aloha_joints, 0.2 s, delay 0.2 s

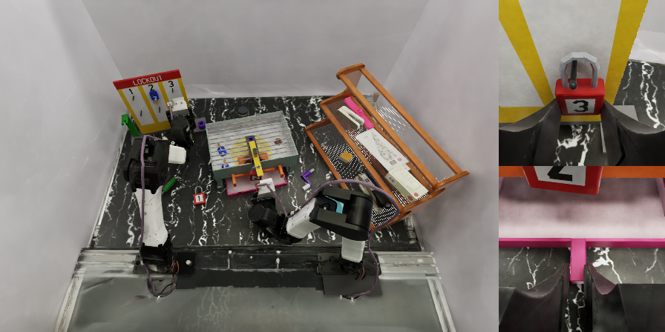R joints 70 104 31 40 53 28, 238 -16 24, 92 20 -33, 21 -98 0, 16. L joints -6 123 62 57 -21 -1, 570 303 105, 96 26 -6, 26 -97 -1, 42. Camera -192 2 962, 51 2 -86, 1 -100 -2
[-0.110, 2.148, 1.084, 0.993, -0.370, -0.014, 0.46, 1.221, 1.823, 0.536, 0.697, 0.929, 0.492, 0.18]

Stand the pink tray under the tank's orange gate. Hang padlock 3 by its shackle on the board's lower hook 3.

[-0.110, 2.148, 1.084, 0.993, -0.369, -0.015, 0.66, 1.217, 1.819, 0.540, 0.668, 0.924, 0.498, 0.62]
